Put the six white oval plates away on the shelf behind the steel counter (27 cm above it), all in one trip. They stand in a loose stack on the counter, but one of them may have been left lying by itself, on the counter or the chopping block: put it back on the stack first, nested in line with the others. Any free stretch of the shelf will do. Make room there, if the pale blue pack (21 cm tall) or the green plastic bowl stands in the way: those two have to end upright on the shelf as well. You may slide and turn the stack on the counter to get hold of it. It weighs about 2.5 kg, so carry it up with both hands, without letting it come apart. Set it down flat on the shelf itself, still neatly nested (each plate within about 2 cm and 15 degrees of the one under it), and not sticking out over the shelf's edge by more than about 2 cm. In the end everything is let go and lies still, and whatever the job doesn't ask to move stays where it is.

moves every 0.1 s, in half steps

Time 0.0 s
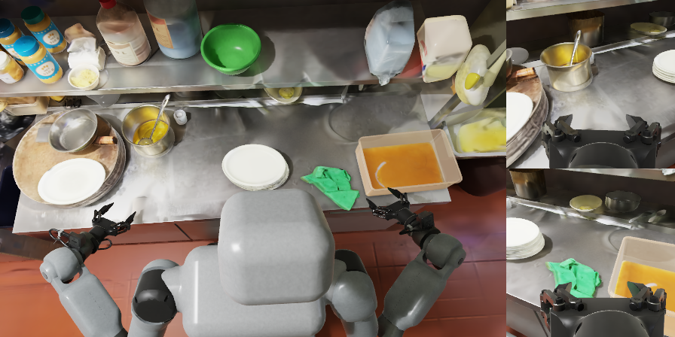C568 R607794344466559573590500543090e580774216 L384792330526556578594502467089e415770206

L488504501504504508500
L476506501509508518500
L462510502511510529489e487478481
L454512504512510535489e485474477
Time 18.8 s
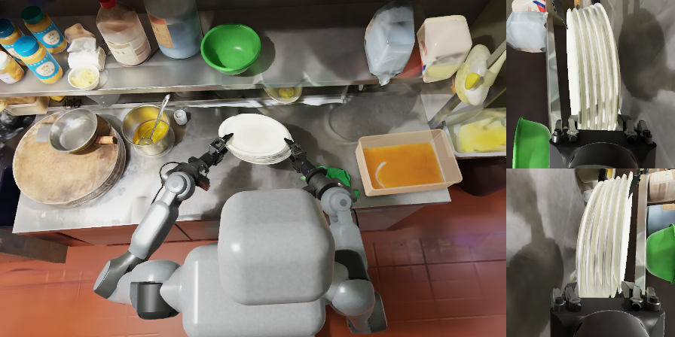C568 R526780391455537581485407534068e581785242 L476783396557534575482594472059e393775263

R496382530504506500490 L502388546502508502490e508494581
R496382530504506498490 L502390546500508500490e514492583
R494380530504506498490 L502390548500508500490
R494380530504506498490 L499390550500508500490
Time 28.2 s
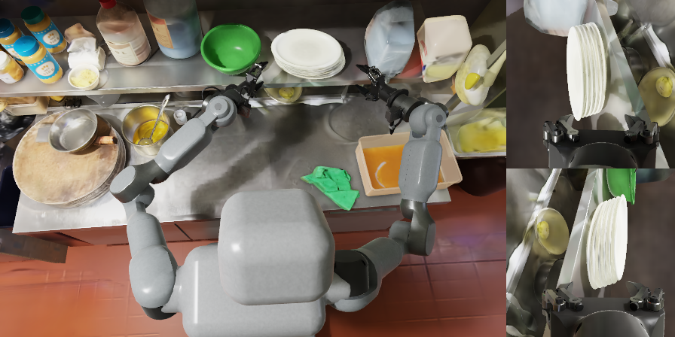C568 R588749443450535579483406531087e613757295 L508753447552533579483594472086e408742326

done
